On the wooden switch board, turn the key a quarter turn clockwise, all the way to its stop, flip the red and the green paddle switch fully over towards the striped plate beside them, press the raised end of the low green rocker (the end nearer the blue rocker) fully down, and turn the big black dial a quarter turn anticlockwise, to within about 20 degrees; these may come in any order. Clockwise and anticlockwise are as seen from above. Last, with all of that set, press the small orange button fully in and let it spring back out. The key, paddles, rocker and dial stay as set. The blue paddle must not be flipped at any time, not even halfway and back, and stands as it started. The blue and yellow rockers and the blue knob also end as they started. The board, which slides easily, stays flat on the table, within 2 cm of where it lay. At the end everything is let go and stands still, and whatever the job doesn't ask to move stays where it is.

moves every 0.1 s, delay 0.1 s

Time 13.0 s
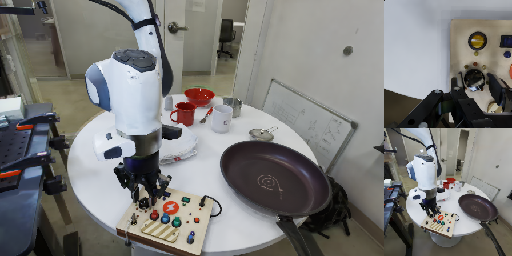C531 R478611340500600500595500470038e430449369

hold
hold
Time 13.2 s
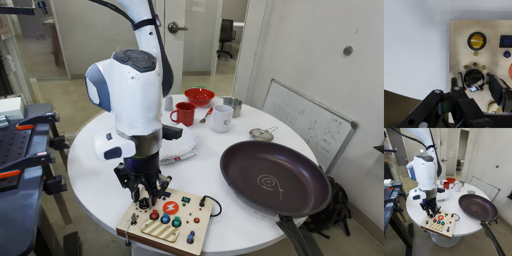C531 R478611340500600500595500470038e430449369

hold
hold
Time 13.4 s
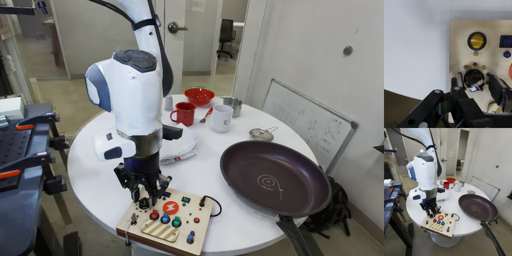C531 R478611340500600500595500470038e430449369

R499499500500499500475
R499500500500499500475
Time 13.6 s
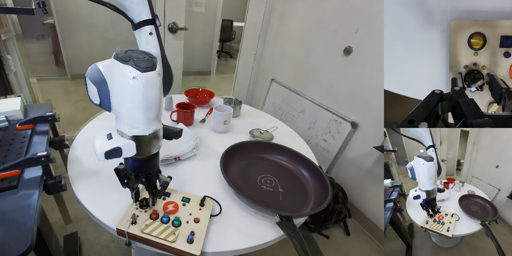C531 R478611340500600500595500470037e430449369

R499501500500498500477
R499501500500497500487
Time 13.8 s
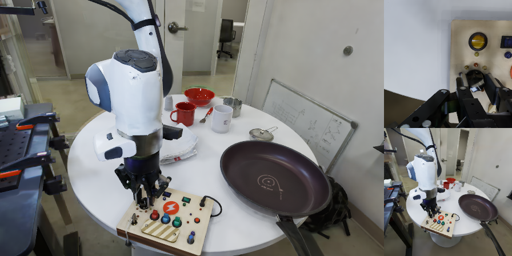C531 R478611340500600500596500470026e430449369

R497501500500491500488
R495501500500484500488
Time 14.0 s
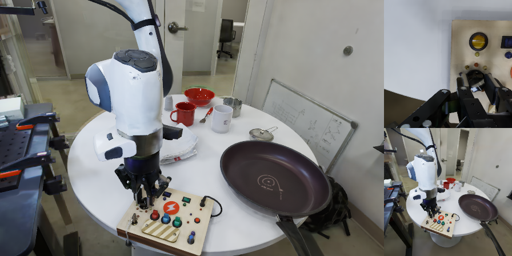C531 R478611340500600500596501471025e430449369

R495501500500473500488
R495500500500464500490
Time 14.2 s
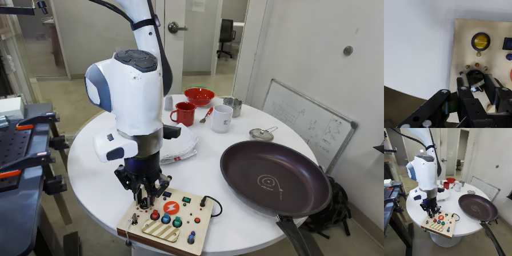C531 R479611340500600500598501479025e430449368

R495500500500458500490
R495500500500454500490
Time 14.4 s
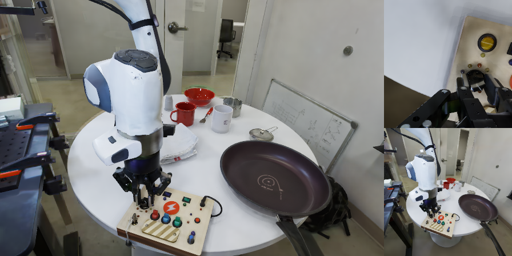C531 R478611340500600500600500497025e430449366

R495501500500453500490
R495501500500452500490
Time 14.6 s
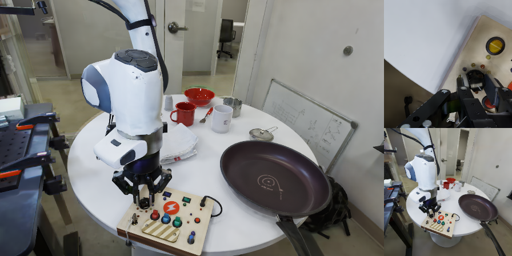C531 R478611340499600500598500520025e431448364

R495501500500452500490
R495502500500451500490
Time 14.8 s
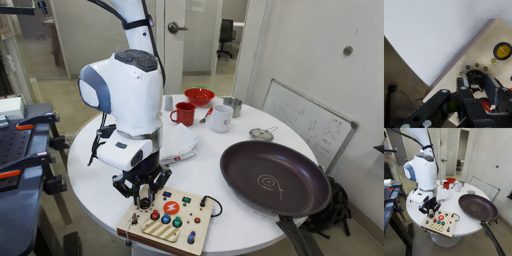C531 R478611340499600500593500537025e431448362

R495502500500451500490
R495502500500451500490
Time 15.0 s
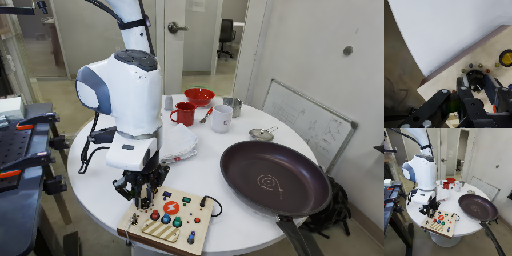C531 R478611340500600500577500563025e431447359

R494503500500456500490
R494503500500460500490
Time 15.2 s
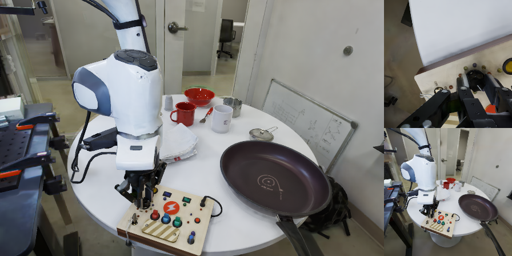C531 R478611340500600500560500580025e431447357

R494503500500468501490
R494503500500475501490
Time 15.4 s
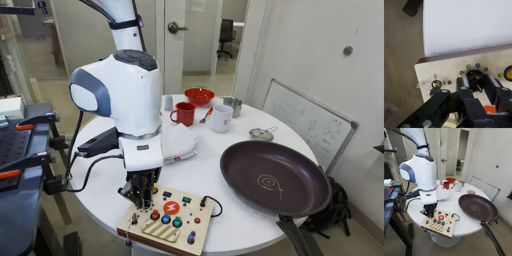C531 R478611340500600500544500590025e431447355

R494503500500484501490
R494504500500490500490
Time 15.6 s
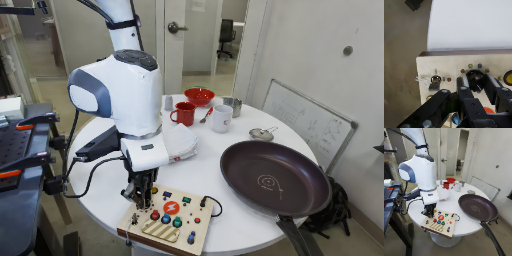C531 R478611340500600500533500594025e431447354

R494504500500494500490
R494504500500496500490
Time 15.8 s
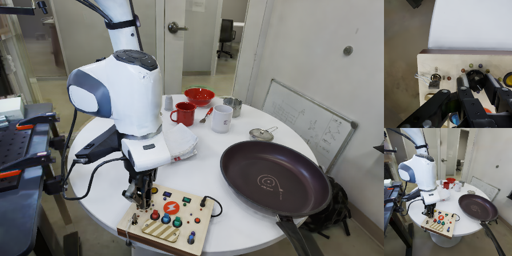C531 R478611340500600500530500595025e431447353

R500500500500500500490
hold
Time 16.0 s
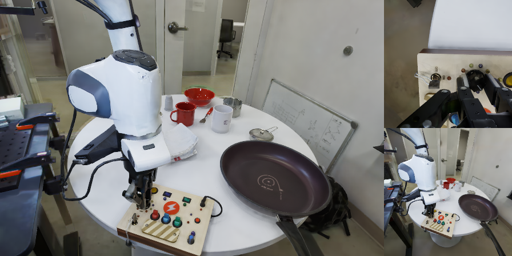C531 R478611340500600501529499596025e431447353

hold
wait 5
R500500500500500500515
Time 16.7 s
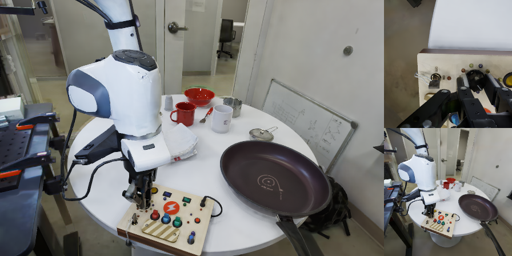C531 R478611340500600501529499596025e431447353

R500499500500500500515
R500493500501500500518
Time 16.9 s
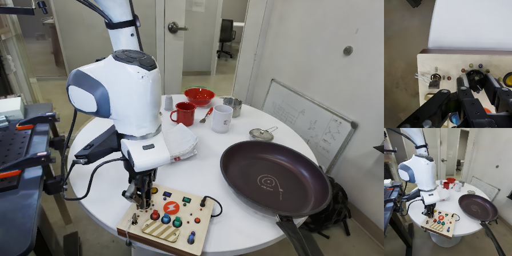C531 R478611340500600501530499595029e431447353

R501486500502500500510
R505480494506499499508
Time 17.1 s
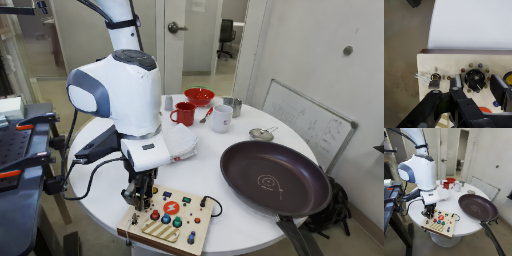C531 R478611340500600501530499595041e431447353

R507475488510499498506
R509480475515499496524
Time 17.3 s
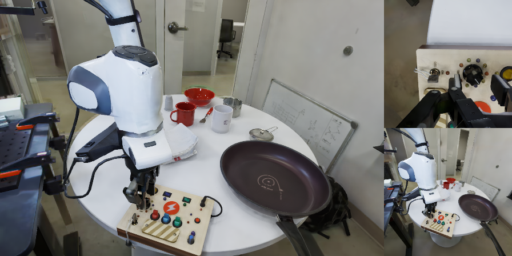C531 R480608340501600503530497595045e429445351

R510486465518500496520
R507492469515500497517
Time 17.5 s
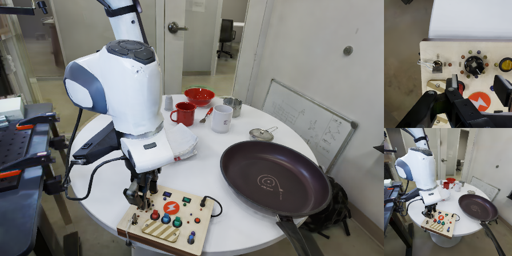C531 R481606338503600507529492595049e428443347

R506502473513500497522
R505509483511499497514
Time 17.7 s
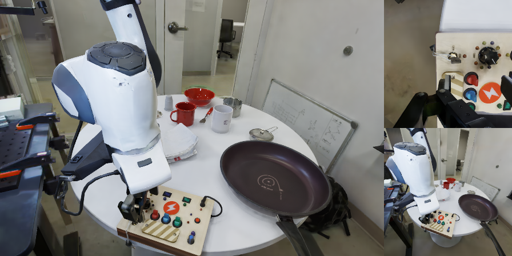C531 R482604330505598517530483594066e425443334

R505513492510499497512
R504519497507499498500
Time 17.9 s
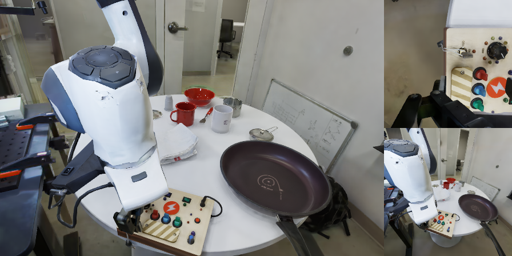C531 R483604327506597521529478593077e424443328

R504521500504499499500
R504520502
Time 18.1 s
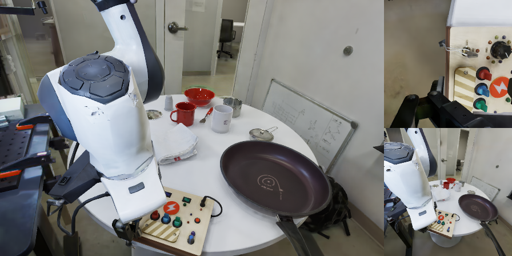C531 R482605326507597524529475592079e424445325

R505518503
R505515502
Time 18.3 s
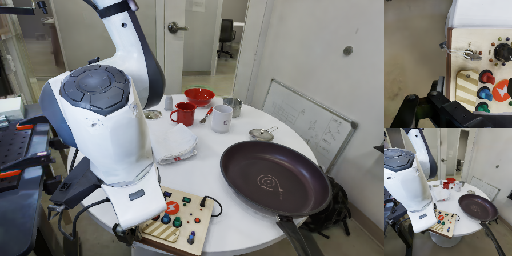C531 R482607326507596525529474592079e425447323

R505515500
R504515499
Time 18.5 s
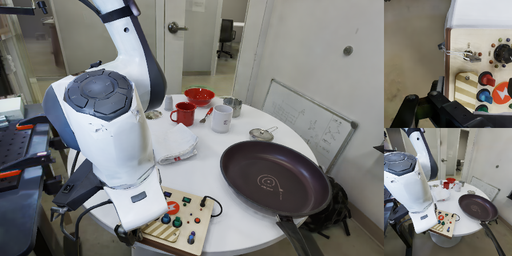C531 R483609327506596526528473592079e425448323

R504515499
R504513499
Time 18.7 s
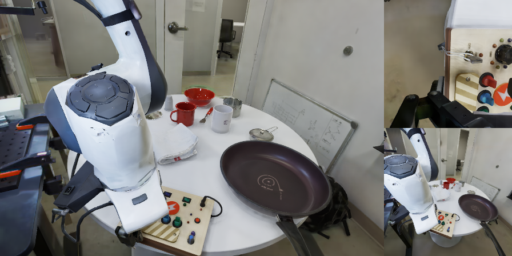C531 R483610327506596526528473592079e426449323

R504510498
R504508498
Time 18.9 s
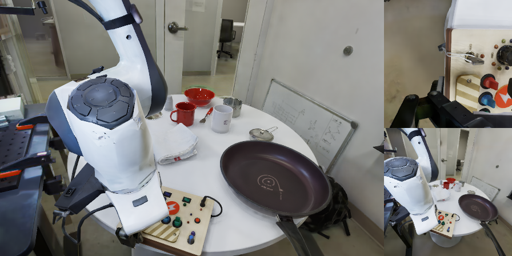C531 R483611327506596526528473592079e426450323

R504507498
R503506498
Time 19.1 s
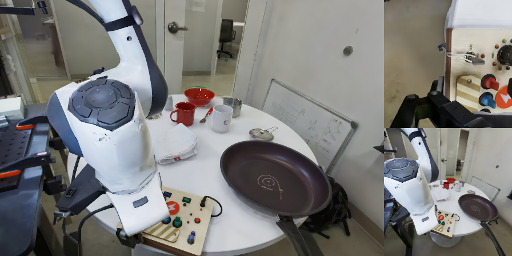C531 R483611327506596526528473592079e427450322

R503507498
R502506498
